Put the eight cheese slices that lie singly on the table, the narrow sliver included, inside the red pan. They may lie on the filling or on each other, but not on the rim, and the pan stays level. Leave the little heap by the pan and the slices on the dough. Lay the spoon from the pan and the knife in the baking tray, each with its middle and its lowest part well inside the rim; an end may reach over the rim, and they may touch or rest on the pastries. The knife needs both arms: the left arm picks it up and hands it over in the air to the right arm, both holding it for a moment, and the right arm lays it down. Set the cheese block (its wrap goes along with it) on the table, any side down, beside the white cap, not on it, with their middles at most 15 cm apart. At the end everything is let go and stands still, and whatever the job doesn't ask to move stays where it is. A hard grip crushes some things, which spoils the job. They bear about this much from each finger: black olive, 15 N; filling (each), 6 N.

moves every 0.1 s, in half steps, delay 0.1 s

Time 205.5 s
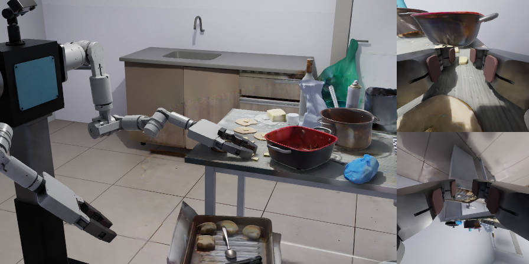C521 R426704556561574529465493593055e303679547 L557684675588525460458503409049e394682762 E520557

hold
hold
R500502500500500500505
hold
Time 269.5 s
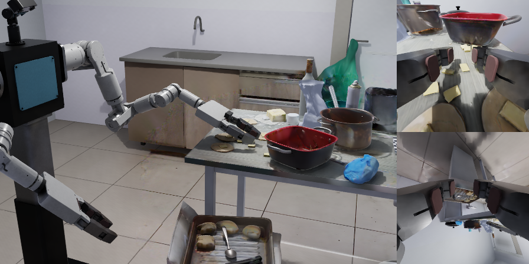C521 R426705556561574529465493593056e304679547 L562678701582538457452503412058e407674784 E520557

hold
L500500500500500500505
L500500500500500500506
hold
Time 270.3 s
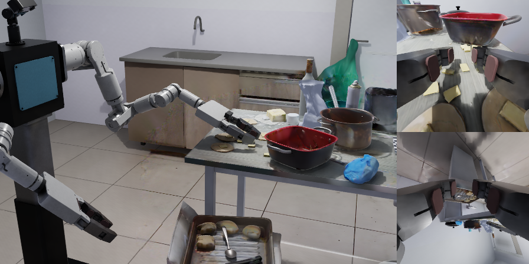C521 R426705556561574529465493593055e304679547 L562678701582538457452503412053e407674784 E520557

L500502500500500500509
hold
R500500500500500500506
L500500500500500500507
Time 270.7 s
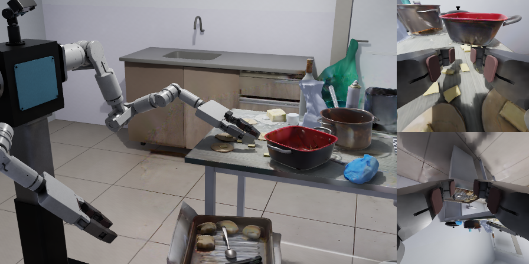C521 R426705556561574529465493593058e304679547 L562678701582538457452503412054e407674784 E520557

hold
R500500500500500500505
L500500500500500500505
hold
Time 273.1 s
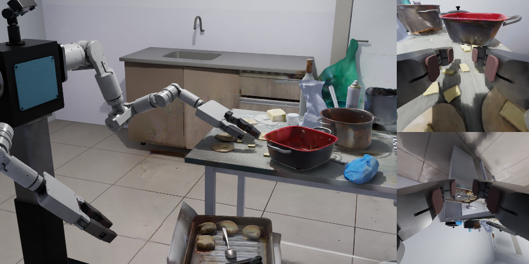C521 R426705556561574529465493593056e304679547 L562678701582538457452503412059e407674784 E520557

hold
L500502500500500500507
R500500500500500500506
hold
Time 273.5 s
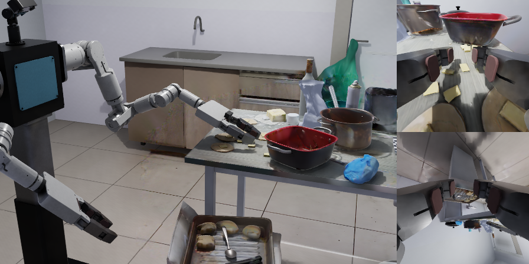C521 R426705556561574529465493593057e304679547 L562678701582538457452503412055e407674784 E520557

L500500500500500500505
R500500500500500500506 L500500500500500500506
hold
L500506498
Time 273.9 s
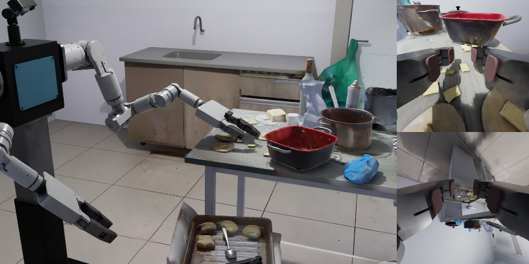C521 R426705556561574529465493593055e304679547 L562678701582538457452503412053e407674784 E520557

R500500500500500500505 L498512498500502498508
L498516496
L498518496
R500502500500500500505 L498516498500500500507
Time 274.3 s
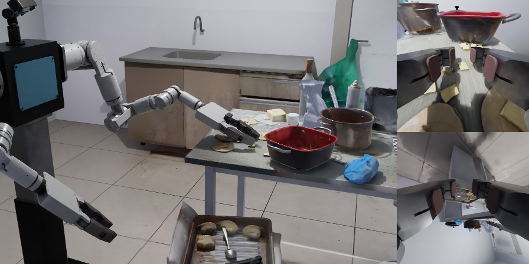C521 R426705556561574529465493593054e304679547 L562680700582537456451503413054e406675784 E520557

L500514500
L500514500
R500500500500500500505 L500514500500500500505
L500512500e499498510
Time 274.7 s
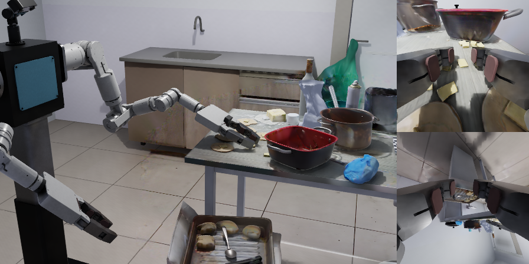C521 R426705556561574529465493593058e304679547 L562683700582537455451503413056e405675784 E520557

L500510500e501498512
L500506500
L500504500
hold
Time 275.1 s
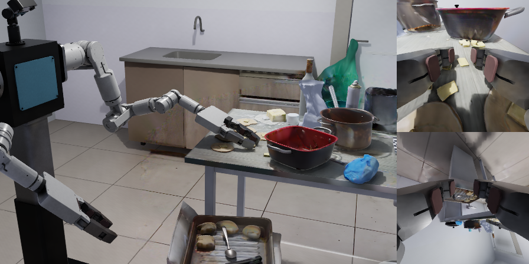C521 R426705556561574529465493593056e304679547 L562684700582536456451503413054e404675785 E520557

hold
hold
hold
hold
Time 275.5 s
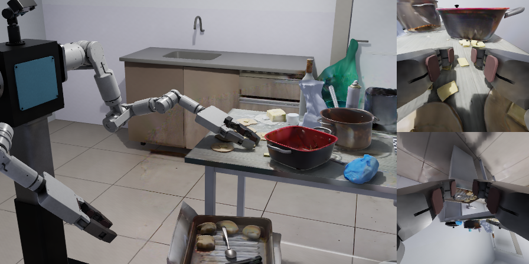C521 R426705556561574529465493593055e304679547 L562684700582536456451503413055e404675785 E520557

hold
hold
hold
R500500500500500500505
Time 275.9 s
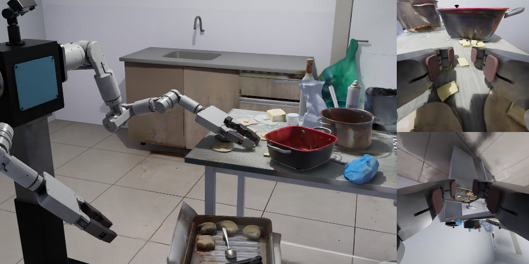C521 R426705556561574529465493593056e304679547 L562684700582536456451503413055e404675785 E520557

hold
hold
R500500500500500500506
hold
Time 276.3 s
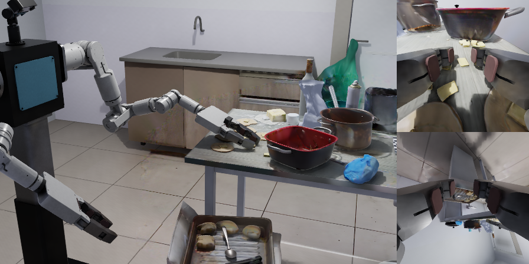C521 R426705556561574529465493593058e304679547 L562684700582536456451503413055e404675785 E520557

hold
R500500500500500500505
hold
hold
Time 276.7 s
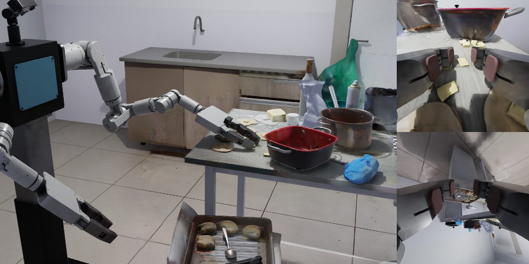C521 R426705556561574529465493593055e304679547 L562684700582536456451503413055e404675785 E520557

R500500500500500500505
hold
hold
hold
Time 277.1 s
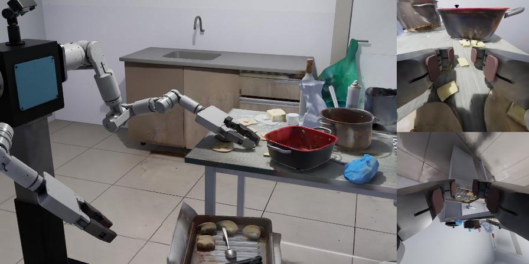C521 R426705556561574529465493593055e304679547 L562684700582536456451503413055e404675785 E520557

hold
hold
hold
hold
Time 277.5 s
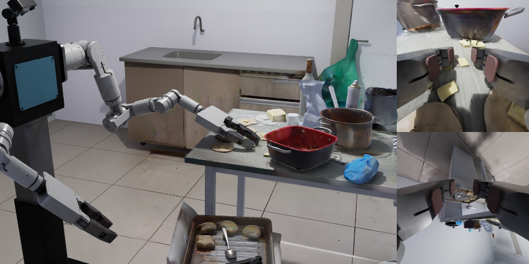C521 R426705556561574529465493593058e304679547 L562684700582536456451503413055e404675785 E520557

hold
hold
hold
hold
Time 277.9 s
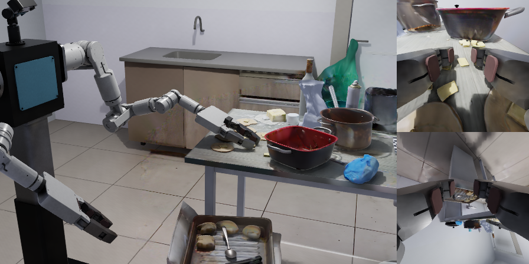C521 R426705556561574529465493593058e304679547 L562684700582536456451503413055e404675785 E520557

hold
R500502500500500500505
hold
hold
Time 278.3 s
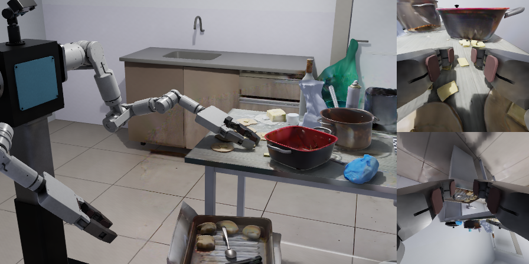C521 R426705556561574529465493593055e304679547 L562684700582536456451503413055e404675785 E520557

R500500500500500500506
hold
hold
R500500500500500500505
